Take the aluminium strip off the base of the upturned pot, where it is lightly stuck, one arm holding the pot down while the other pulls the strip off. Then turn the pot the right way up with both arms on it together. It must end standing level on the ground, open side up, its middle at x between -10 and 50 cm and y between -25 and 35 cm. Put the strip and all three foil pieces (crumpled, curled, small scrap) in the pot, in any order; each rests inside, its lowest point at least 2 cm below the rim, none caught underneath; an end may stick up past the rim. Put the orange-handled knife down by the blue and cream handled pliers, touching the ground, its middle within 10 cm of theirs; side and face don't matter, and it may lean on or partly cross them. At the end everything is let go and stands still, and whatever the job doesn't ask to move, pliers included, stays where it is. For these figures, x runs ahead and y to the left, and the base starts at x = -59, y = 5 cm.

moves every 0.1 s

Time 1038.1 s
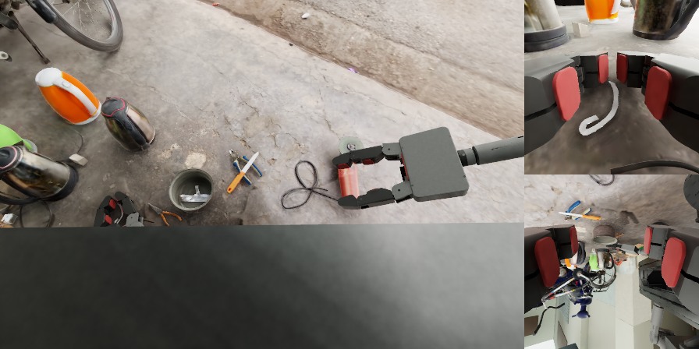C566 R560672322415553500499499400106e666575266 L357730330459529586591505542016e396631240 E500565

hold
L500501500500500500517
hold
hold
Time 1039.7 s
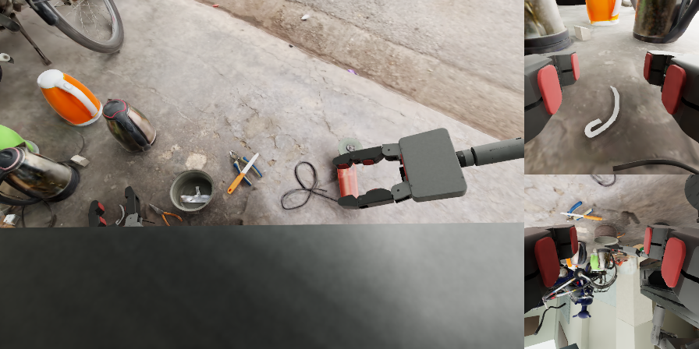C566 R563676322415553500500499400106e669577268 L360730325457530585590505543106e390631231 E500565

hold
hold
hold
hold
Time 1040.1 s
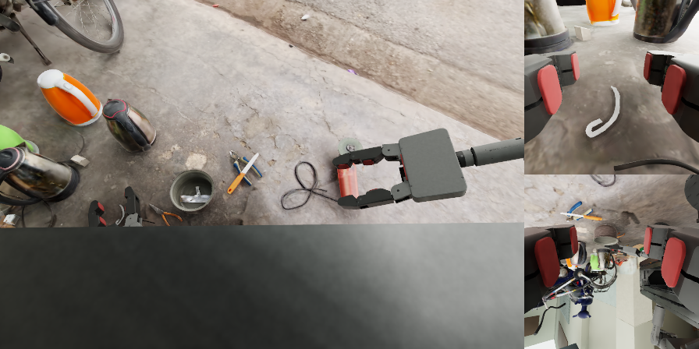C566 R563676322415553499500499400106e669577268 L359730325457530585590505543106e389631230 E500565

hold
L501497496498504499500
L502495494497507498500
L501495490496510499500
L502496489496511499500e460482473
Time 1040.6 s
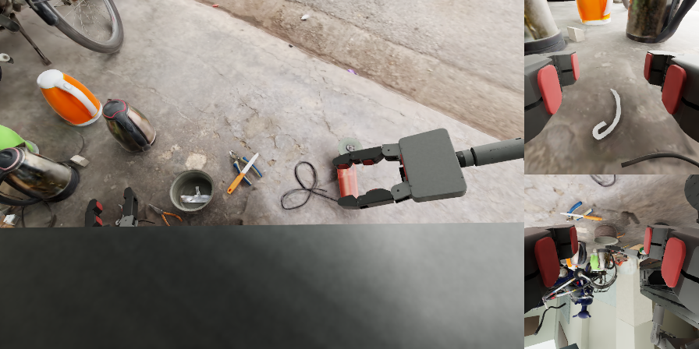C566 R563676322415553499500499400106e669577268 L360728324467533588594504534106e374627225 E500565

L503495490496511499500e464481472
L504496489496512499500
L504497490497512499500
L503498490497512500500
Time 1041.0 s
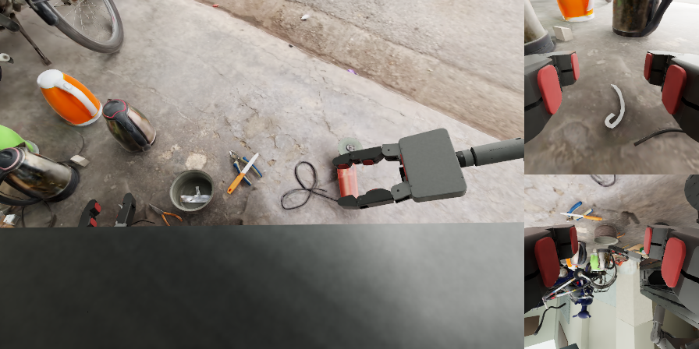C566 R563676322415553499500499400106e669577268 L361726321480537591598505519106e362620218 E500565

L502499493498508500500e485487489
L502500494499507500500e493492487
L504500493499508500500
L504500493500508500500
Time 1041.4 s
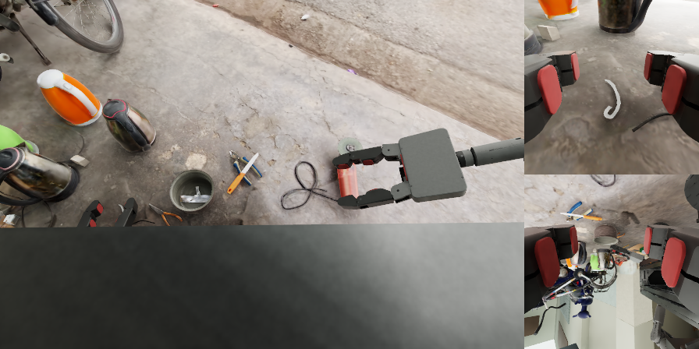C566 R563676322415553499500499400106e669577268 L364726318493539592600504505106e356616215 E500565

L502501494500507500500
L502501495500507500500
L502501495500506500500
L502500496500505500500e501499495
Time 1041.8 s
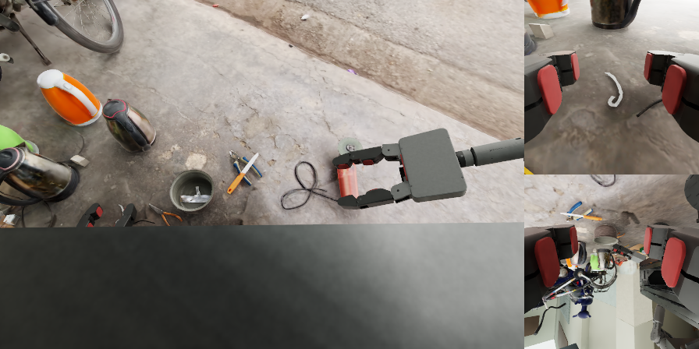C566 R563676322415553499500499400106e669577268 L364727314502540592600504496106e355615216 E500565

L502500498500503500500e502499493
L502501498500503500500
L502502497500504500500
L501501497500504500500
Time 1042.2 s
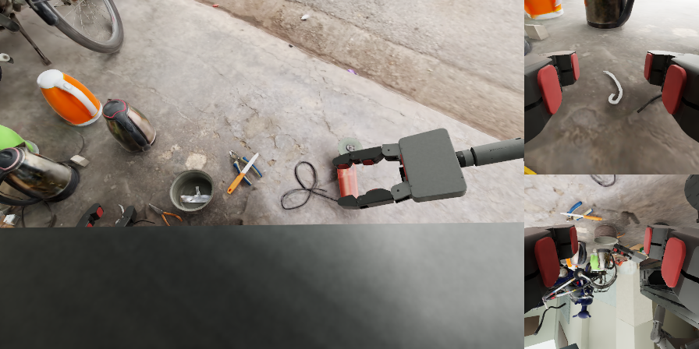C566 R563676322415553499500499400106e669577268 L364728313506540591600505491106e355615215 E500565

L501500497500504500500
L501500497500504500500
L501501498
L502501498500503500500
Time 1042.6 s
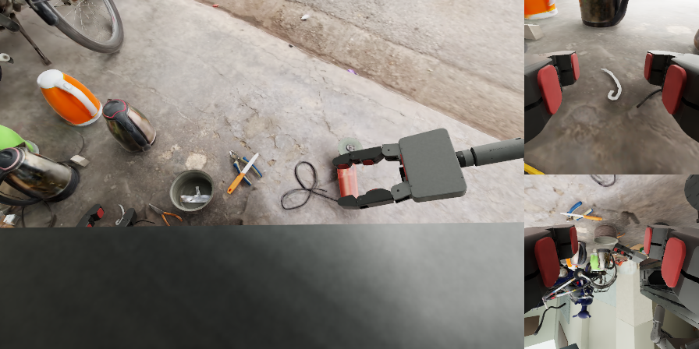C566 R563676322415553499500499400106e669577268 L365728312510540591599505487106e356615216 E500565

L502501498500503500500
L501501498500503500500e507504499
L502502498501504500500e508505500
L502502497500504500500
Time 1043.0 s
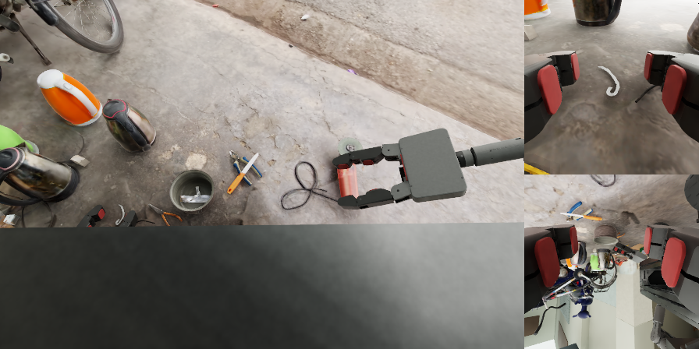C566 R563676322415553499500499400106e669577268 L366730310515540590598505481106e358617216 E500565

L502501498
hold
hold
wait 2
L500502500500500500460
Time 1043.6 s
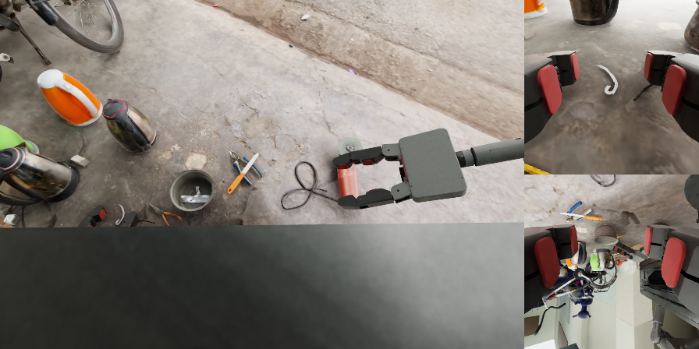C566 R563676322415553499500499400106e669577268 L366730310516540590598505480075e358617217 E500565

L501504500500500500460
L501502500501500500514
L501501500501500500494
L501502501500500500505
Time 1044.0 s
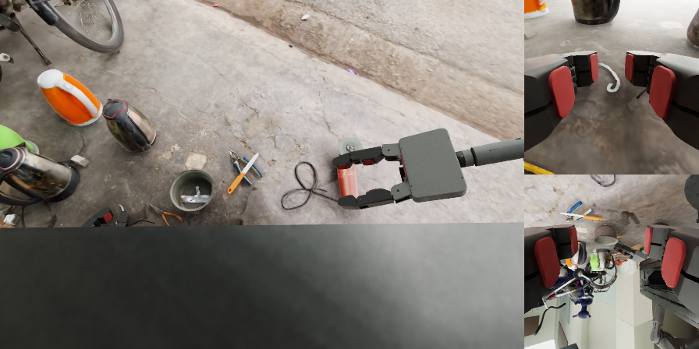C566 R563676322415553499500499400106e669577268 L366731310516540590598505481060e362620218 E500565

L500503501500500500515
L499503500
L501503500500500500507
L501503500500500500511
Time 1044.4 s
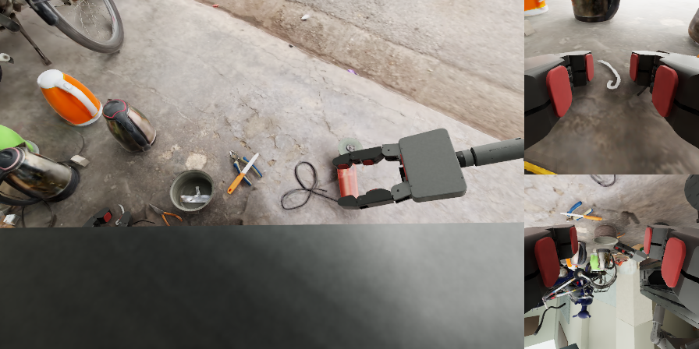C566 R563676322415553499500499400106e669577268 L366732310516540590598505481068e365622220 E500565

L500503500
L500502499500500500513
L501502499
L501502499e512505505
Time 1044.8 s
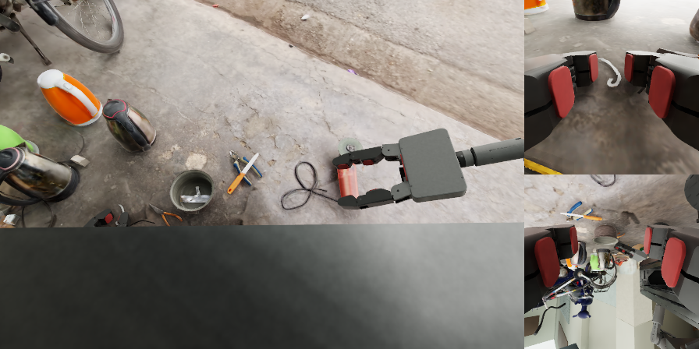C566 R563676322415553499500499400106e669577268 L366733310516540590598505481055e369624222 E500565

L501503499500501500515e507508503
L499503499
L502504498
L500503499
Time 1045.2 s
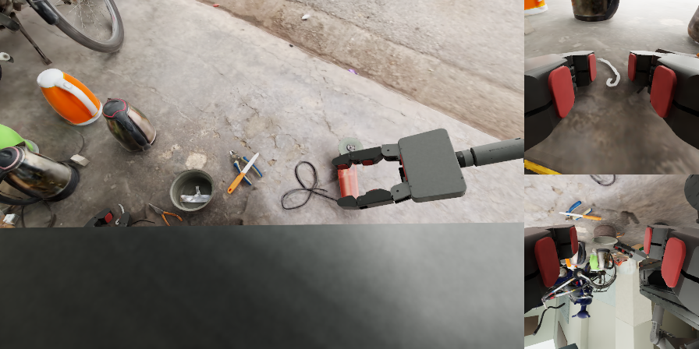C566 R560674322415553500499499400106e666576266 L363731313518540590598505479063e366624226 E500565

L499502499
L500502499
L500502500
L500502500
L500502499
L500502499
L500502498500500500490
L499502496500500500490
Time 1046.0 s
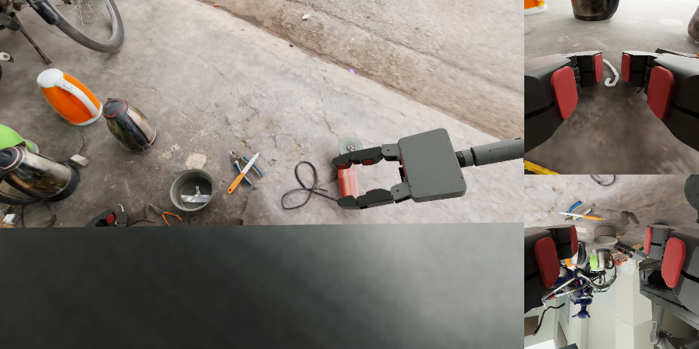C566 R560674322415553500499499400106e666576266 L363731313518540590598504479044e367624226 E500565

L500502496500500500511
L500502496
L500502496500500500505
L499501496
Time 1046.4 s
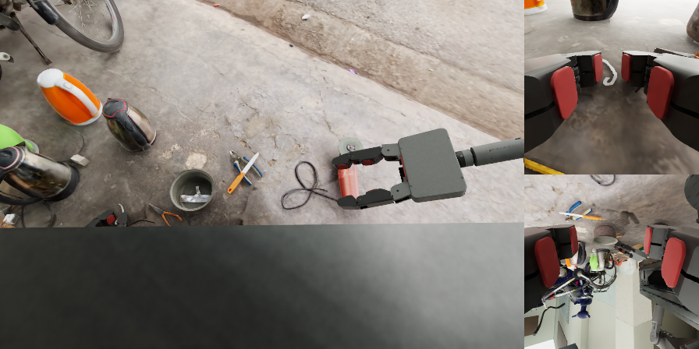C566 R560674322415553500499499400106e666576266 L363731313518540590598505479047e367624226 E500565

L500501496500500500511
L500502496
L500501496500500500507
L499501496
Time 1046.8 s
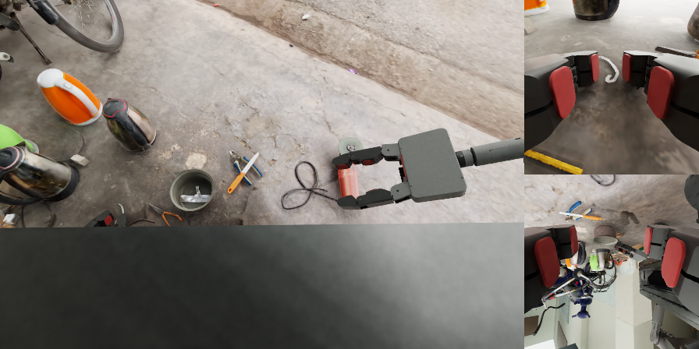C566 R560674322415553500499499400106e666576266 L362731311517540590598505479048e367624225 E500565

L499501497500500500505
L501501498500501500506
hold
hold
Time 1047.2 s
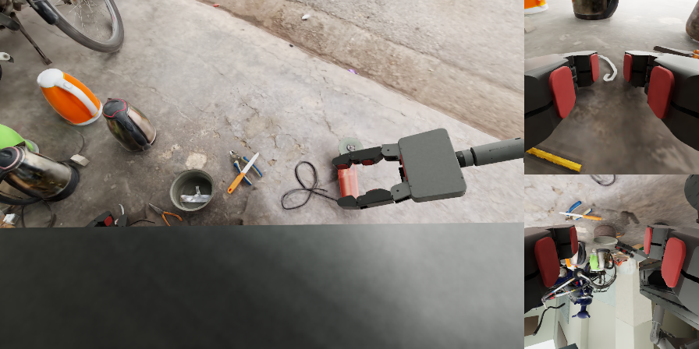C566 R560674322415553500499499400106e666576266 L363731311518540590598505479047e367624225 E500565

hold
L500502500501500500509
hold
L500501500500500500508e501498500
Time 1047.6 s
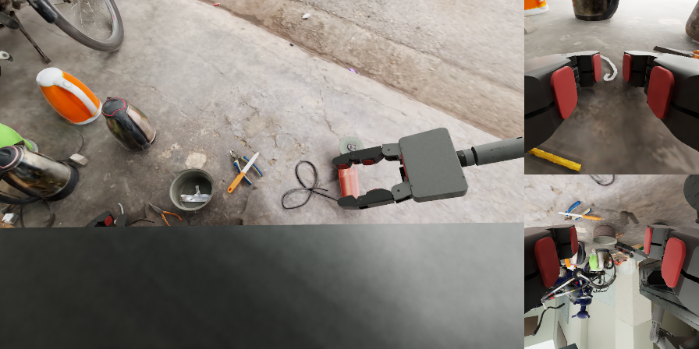C566 R560673322415553500499499400106e666575266 L363730311518539590598505479047e367624224 E500565

Le501496501
R500498500
R500498500
hold
